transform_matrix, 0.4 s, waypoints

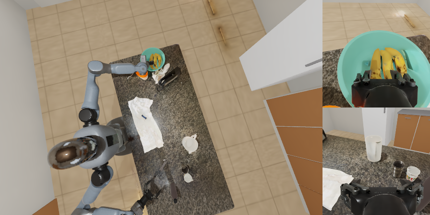R 301 -442 247, 75 32 -57, 39 -92 0, 103. L 555 661 78, 35 52 -78, 92 -35 18, 53. Camera 476 8 1329, 3 12 -99, 96 -29 0
right matrix: 0.528 0.394 0.752 0.301 0.224 -0.919 0.324 -0.442 0.819 -0.003 -0.574 0.247; gripper: 0.103
left matrix: 0.184 0.918 0.350 0.555 0.778 -0.354 0.519 0.661 0.601 0.177 -0.779 0.078; gripper: 0.053

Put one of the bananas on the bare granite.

left matrix: 0.167 0.948 0.271 0.543 0.808 -0.289 0.514 0.653 0.566 0.134 -0.814 0.061; gripper: 0.052
